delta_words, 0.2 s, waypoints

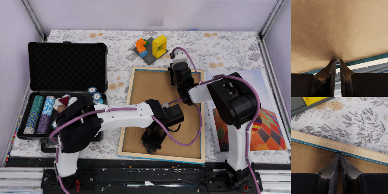R 120 891 660, -10 40 91, 99 -8 15, 7. L 4 900 299, 3 100 -1, 85 -3 -52, 7. Camera 929, -2 86 51, 100 2 0

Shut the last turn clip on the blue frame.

R right 3 down 1 away 5 tipaway 1 cw 7 tipleft 2 close 7 L left 6 down 1 near 2 tipnear 1 ccw 15 tipleft 1 close 7
